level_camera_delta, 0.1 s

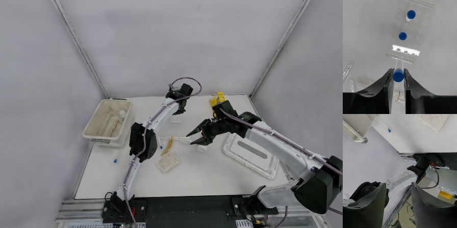R 83 571 320, -70 70 14, 47 59 -66, 33. L 16 668 564, -15 78 61, 97 0 24, 11. Camera 802, -1 77 63, 100 2 0

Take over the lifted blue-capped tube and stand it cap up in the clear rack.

R500500500500500500501 L497514508501500501489
